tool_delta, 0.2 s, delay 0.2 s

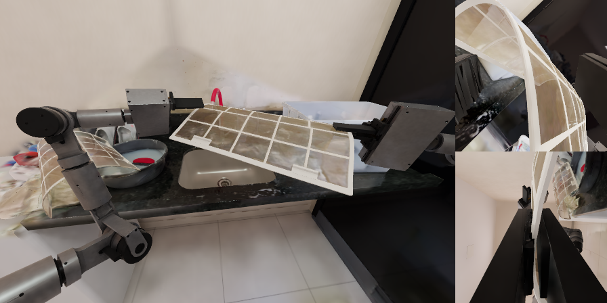R 271 137 349, -96 -5 26, -3 100 6, 3. L -93 128 453, 89 6 45, 33 -77 -55, 72. Base. Camera 477, 0 50 87, 100 -1 0

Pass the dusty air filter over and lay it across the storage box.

R500500500500500500497 L522508461529514537501
